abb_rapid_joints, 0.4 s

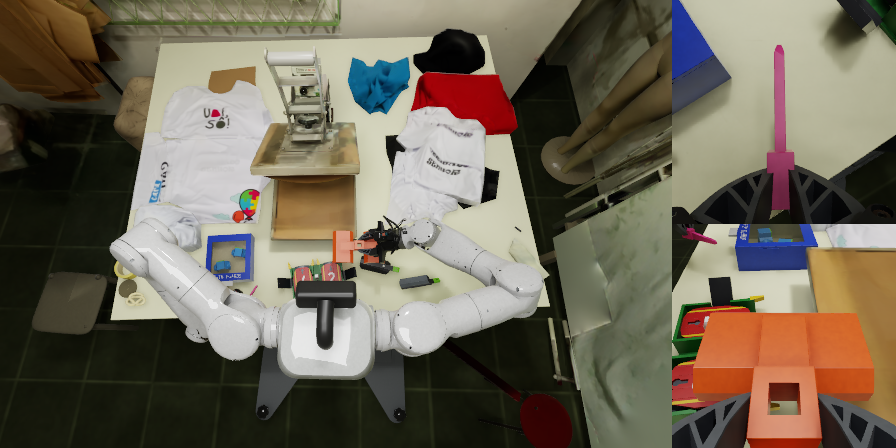R joints -7 -17 -31 -111 47 -8 38, 296 -103 169, -1 83 -56, 100 2 1, 32. L joints -31 -44 136 -139 -71 -37 32, 88 323 94, 29 -17 -94, -48 -87 2, 13. Camera -15 -31 1343, 32 2 -95, 2 -100 -1
T_ROB_R: MoveAbsJ [-7.3,-16.7,-30.6,-110.7,47.1,-7.9,37.5], vmax, fine, tool0;
T_ROB_R: g_MoveTo 32.0;
T_ROB_L: MoveAbsJ [-31.4,-44.1,135.6,-139.3,-71.2,-37.0,32.0], vmax, fine, tool0;
T_ROB_L: g_MoveTo 13.4;

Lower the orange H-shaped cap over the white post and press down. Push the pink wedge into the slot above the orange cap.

T_ROB_R: MoveAbsJ [-4.7,-38.5,-41.6,-117.6,50.8,-4.9,15.3], vmax, fine, tool0;
T_ROB_R: g_MoveTo 0.0;
T_ROB_L: g_MoveTo 0.0;
